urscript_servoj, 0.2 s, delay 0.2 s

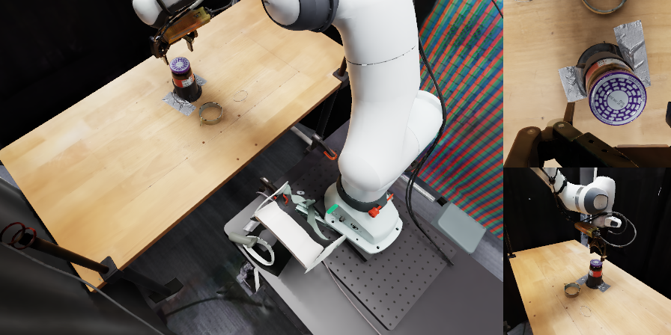R joints 4 30 6 -96 -4 126 12, 664 112 167, 0 0 -100, 0 100 0, 88. Camera -88 427 913, 36 -29 -89, -64 -77 -1
servoj([0.0718, 0.5264, 0.1098, -1.6764, -0.0689, 2.1994, 0.2050])
rq_move(0)

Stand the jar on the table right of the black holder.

servoj([0.0767, 0.5755, 0.1074, -1.6778, -0.0725, 2.2505, 0.2114])
